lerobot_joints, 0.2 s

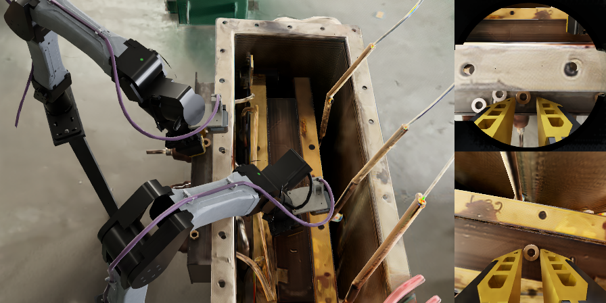R joints 16 106 69 -29 12 25, 414 -226 738, 44 -10 -89, -21 -98 0, 22. L joints -55 104 88 -50 -15 -30, 282 -17 829, 44 -17 -88, -37 -93 -1, 28. Camera 127 -543 1702, 19 47 -86, 93 -38 0
{"right_j1.pos": 16.4, "right_j2.pos": 105.8, "right_j3.pos": 69.4, "right_j4.pos": -29.3, "right_j5.pos": 12.4, "right_j6.pos": 25.5, "right_grip.pos": 23, "left_j1.pos": -54.8, "left_j2.pos": 103.8, "left_j3.pos": 87.6, "left_j4.pos": -49.8, "left_j5.pos": -15.1, "left_j6.pos": -29.6, "left_grip.pos": 30}

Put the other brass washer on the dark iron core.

{"right_j1.pos": 16.3, "right_j2.pos": 105.7, "right_j3.pos": 69.0, "right_j4.pos": -29.5, "right_j5.pos": 12.4, "right_j6.pos": 25.4, "right_grip.pos": 0, "left_j1.pos": -54.1, "left_j2.pos": 104.1, "left_j3.pos": 87.8, "left_j4.pos": -50.0, "left_j5.pos": -14.5, "left_j6.pos": -28.8, "left_grip.pos": 30}
